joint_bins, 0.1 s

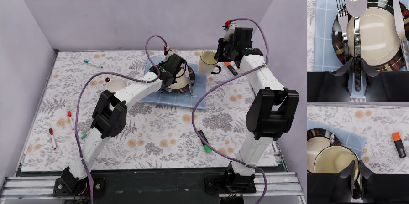R joints -3 112 97 -22 -10 -1, 541 -305 181, 79 12 -59, 10 -99 -7, 8. L joints -44 141 127 -32 -28 -26, 489 -71 89, 76 -8 -64, -11 -99 -1, 14. Camera -101 15 831, 52 -2 -86, -2 -100 1

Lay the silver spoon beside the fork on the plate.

128 128 128 128 128 128 0 128 128 126 130 128 128 0
